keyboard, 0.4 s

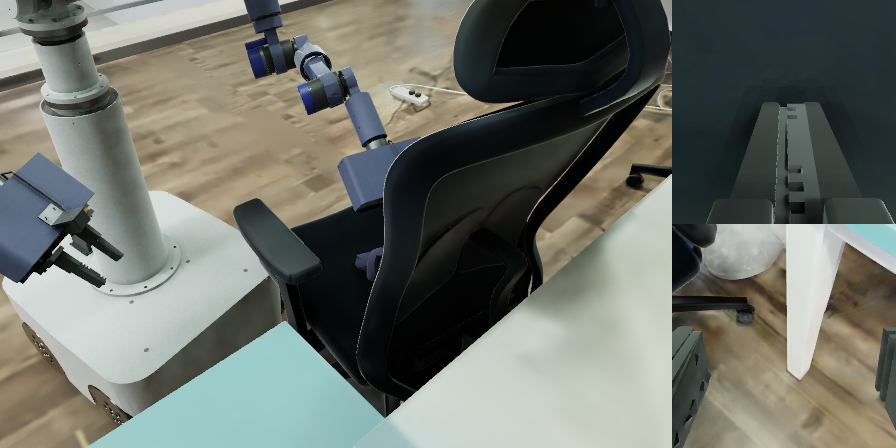R -299 479 488, 70 70 -11, -15 -1 -99, 41. L 128 559 650, 36 58 -73, -90 0 -44, 0. Camera 1353, 0 64 77, 100 0 0

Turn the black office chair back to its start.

L> d20 w1 q2
